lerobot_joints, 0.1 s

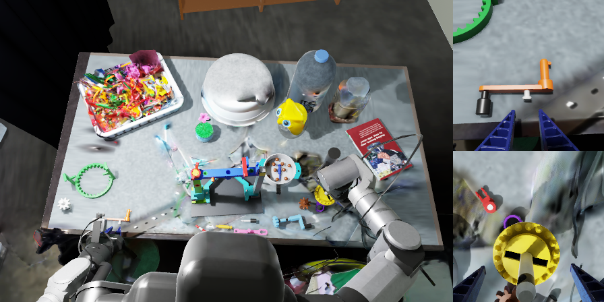R joints -57 -60 62 -71 -67 65 -15, 438 -382 109, 16 -19 -97, -73 -69 1, 89. L joints 20 59 -28 -103 -30 18 2, 276 376 44, 71 -4 -70, -2 -100 4, 27. Camera 39 -12 1326, 40 0 -91, 5 -100 2
{"right_j1.pos": -56.5, "right_j2.pos": -59.5, "right_j3.pos": 62.2, "right_j4.pos": -71.0, "right_j5.pos": -66.9, "right_j6.pos": 65.5, "right_j7.pos": -14.6, "right_grip.pos": 86, "left_j1.pos": 20.3, "left_j2.pos": 58.8, "left_j3.pos": -28.4, "left_j4.pos": -103.1, "left_j5.pos": -30.1, "left_j6.pos": 18.1, "left_j7.pos": 2.3, "left_grip.pos": 26}

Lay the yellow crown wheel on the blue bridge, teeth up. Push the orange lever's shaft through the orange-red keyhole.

{"right_j1.pos": -56.4, "right_j2.pos": -58.4, "right_j3.pos": 62.4, "right_j4.pos": -68.9, "right_j5.pos": -66.8, "right_j6.pos": 64.4, "right_j7.pos": -15.4, "right_grip.pos": 86, "left_j1.pos": 18.4, "left_j2.pos": 57.7, "left_j3.pos": -29.2, "left_j4.pos": -100.7, "left_j5.pos": -29.9, "left_j6.pos": 17.5, "left_j7.pos": 2.6, "left_grip.pos": 26}
